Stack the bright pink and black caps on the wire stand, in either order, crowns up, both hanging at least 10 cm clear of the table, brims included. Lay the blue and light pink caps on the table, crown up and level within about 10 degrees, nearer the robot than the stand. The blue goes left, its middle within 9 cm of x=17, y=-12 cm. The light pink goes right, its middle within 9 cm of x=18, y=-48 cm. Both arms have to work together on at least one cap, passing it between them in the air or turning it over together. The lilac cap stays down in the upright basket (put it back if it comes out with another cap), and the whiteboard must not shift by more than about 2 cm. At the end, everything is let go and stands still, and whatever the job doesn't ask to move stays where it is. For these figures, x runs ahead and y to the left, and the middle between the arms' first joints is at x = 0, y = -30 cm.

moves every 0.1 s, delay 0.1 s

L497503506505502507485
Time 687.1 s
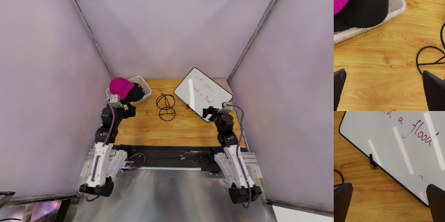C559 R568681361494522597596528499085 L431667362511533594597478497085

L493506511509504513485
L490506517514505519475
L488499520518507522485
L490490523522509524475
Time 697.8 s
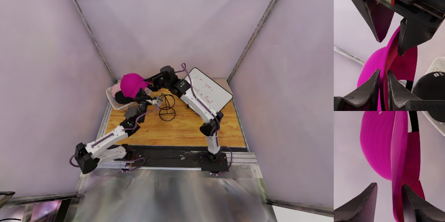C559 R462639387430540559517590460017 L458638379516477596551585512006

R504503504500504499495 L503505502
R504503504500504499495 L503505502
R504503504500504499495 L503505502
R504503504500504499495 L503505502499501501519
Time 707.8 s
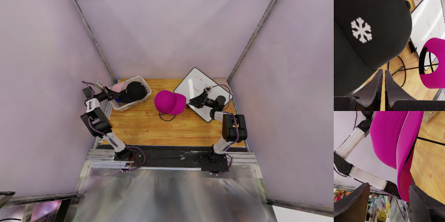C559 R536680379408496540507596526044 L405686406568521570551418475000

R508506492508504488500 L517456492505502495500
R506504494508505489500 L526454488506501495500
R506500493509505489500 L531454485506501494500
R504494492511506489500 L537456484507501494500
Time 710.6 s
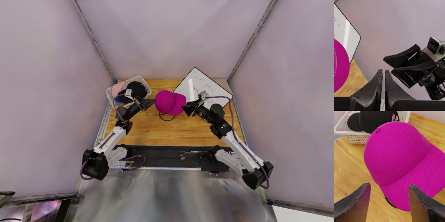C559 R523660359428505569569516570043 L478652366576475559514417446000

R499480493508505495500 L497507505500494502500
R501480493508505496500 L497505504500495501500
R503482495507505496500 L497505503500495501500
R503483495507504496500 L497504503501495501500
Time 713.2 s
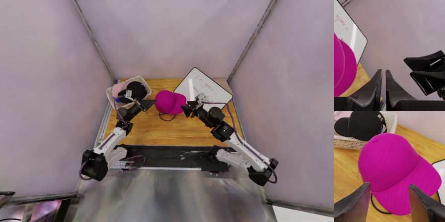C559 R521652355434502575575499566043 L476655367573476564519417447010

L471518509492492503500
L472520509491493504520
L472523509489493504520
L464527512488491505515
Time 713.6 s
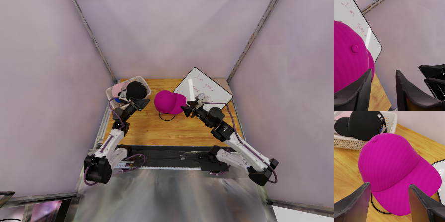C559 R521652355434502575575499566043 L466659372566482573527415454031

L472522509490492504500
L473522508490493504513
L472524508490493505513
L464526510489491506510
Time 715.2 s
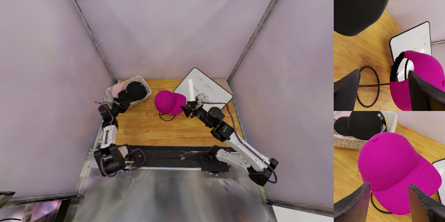C559 R521653355434502575575499566043 L426684385534518592546411501052

L468509511495492507500
L467510511494491507500
L464510512494490507500
L458511515493489508500
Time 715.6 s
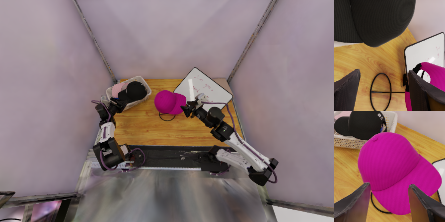C559 R521653355434502575575499566043 L417690388526526593549413510052

L463509513494490507500
L469508510495491507500
L472505509496492507500
L473504509496493507500
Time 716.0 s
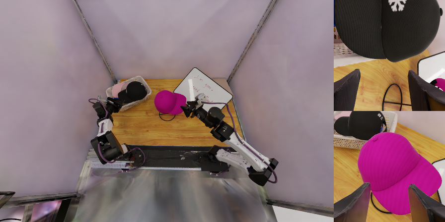C559 R521653355434502575575499566043 L408695391517533593550416521052

L474502509496493506500
L477500507497494506500
L480499506497495505500
L482498505498495505500
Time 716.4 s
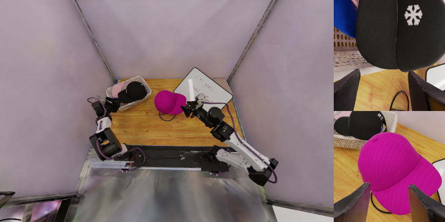C559 R521653355434502575575499566043 L402698393512537592551418527052

L483498505498496505500
L483499505498496505500
L483498505498496505500
L485496505499496504500
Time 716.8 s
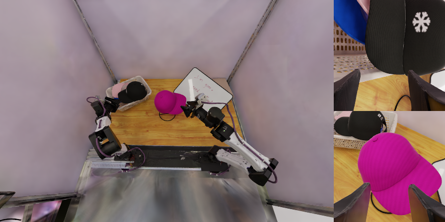C559 R521653355434502575575499566043 L400699394509540591552420530052

L488495503499497504500
L490493503500498504500
L491493503500498503500
L491493503500498503500
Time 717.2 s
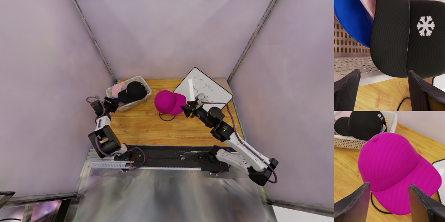C559 R521653355434502575575499566043 L399700394507541591552421531052

L491493503500498503500
L492494502500499503500
L496497501
hold
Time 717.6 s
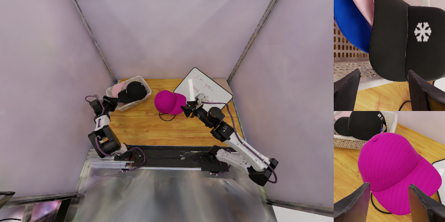C559 R521653355434502575575499566043 L396698395505540591553422532052

L501502499
hold
hold
hold
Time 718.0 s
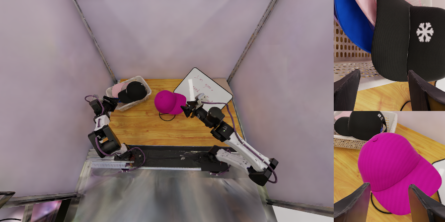C559 R521653355434502575575499566043 L396698395505541591554422532052

hold
L503505513498504501500
L505511524496508502500
L504511524496508502500
L508512523496509502500
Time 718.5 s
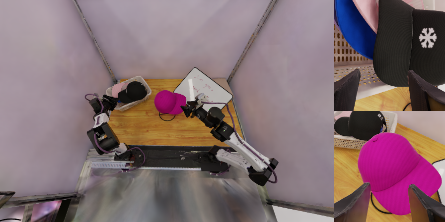C559 R521653355434502575575499566043 L395700399506543590555423533052

L511509519497508502500
L510505518499508502500
L511506517499506501500
L510506514500504501500
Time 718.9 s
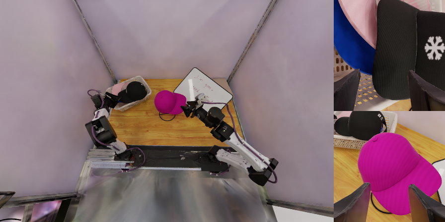C559 R521653355434502575575499566043 L395703405511547588558426532052

L509505514500503500500
L507503511
L505500511
L505498511503501501500
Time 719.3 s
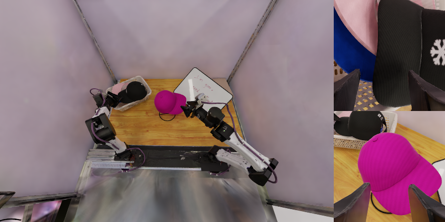C559 R521653355434502575575499566043 L397706408513549586559426533052

L505499513503501501500
L505500514
L505500514
L505498510
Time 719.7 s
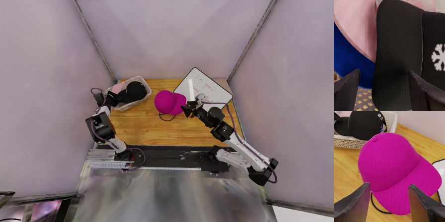C559 R521653355434502575575499566043 L397707410513548587559426532052

L505497508
L505496505
L505496505
L505496505
L505496505
L504497505
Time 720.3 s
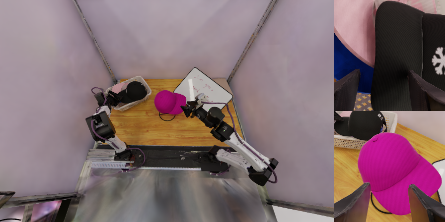C559 R521653355434502575575499566043 L398708411513548587560427532052

L502498503
L500498502
hold
hold
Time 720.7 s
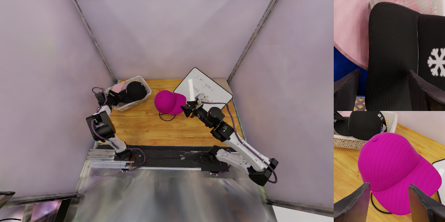C559 R521653355434502575575499566043 L398707412513547588560426530052

hold
hold
L500500500500500500482
L500500500500500500482
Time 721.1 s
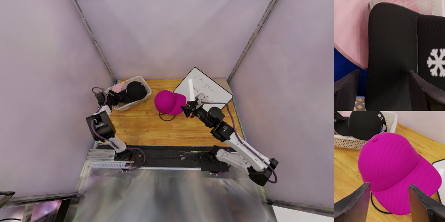C559 R521653355434502575575499566043 L398707412513546588560426530050

L502488501507500496477
L505478501513501493487
L508470500519501489480
L510467497521502487485
